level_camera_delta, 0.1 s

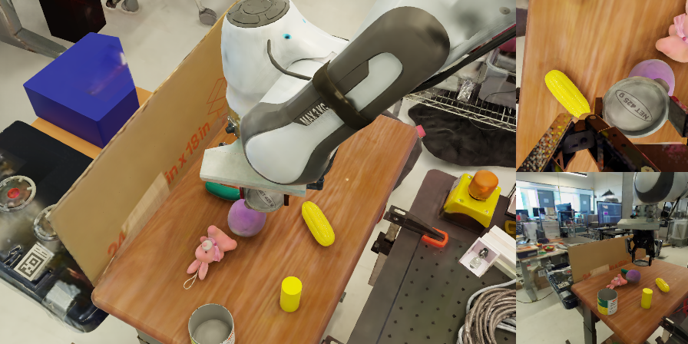R 12 693 509, 3 100 1, -98 3 21, 65. Camera 797, 0 78 63, 100 0 0

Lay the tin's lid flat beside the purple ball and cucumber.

R501516546499503503460
